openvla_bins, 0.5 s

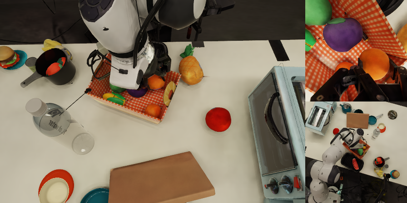R 8 -60 611, 26 29 92, 85 -53 -8, 47. Camera 631, -2 -45 -89

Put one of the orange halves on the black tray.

114 63 122 122 126 143 22
